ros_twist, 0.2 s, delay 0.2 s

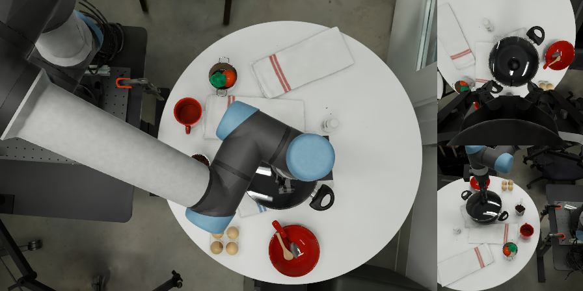R 583 -94 277, 1 0 -100, 17 -99 0, 85. Camera 438 -129 1058, -1 8 -100, 99 10 0

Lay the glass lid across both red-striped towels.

twist: {linear: {x: -0.002, y: 0.001, z: -0.004}, angular: {x: 0.00, y: 0.01, z: -0.01}}
gripper: {position: 0.085}
